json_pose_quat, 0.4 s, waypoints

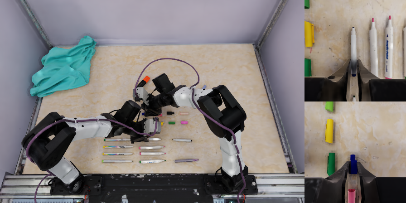R 318 31 22, -1 76 -65, 100 -1 -2, 14. L 194 22 22, -1 -70 -72, -100 1 1, 8. Camera -156 -26 969, 49 2 -87, 0 -100 -3
{"right": {"position": [0.318, 0.031, 0.022], "rotation": [0.300, -0.649, -0.637, -0.288], "gripper": 0.014}, "left": {"position": [0.194, 0.022, 0.022], "rotation": [0.271, 0.653, -0.657, 0.261], "gripper": 0.008}}

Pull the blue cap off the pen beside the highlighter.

{"right": {"position": [0.320, 0.031, 0.022], "rotation": [0.302, -0.651, -0.635, -0.286], "gripper": 0.027}, "left": {"position": [0.194, 0.022, 0.021], "rotation": [0.275, 0.656, -0.652, 0.260], "gripper": 0.024}}
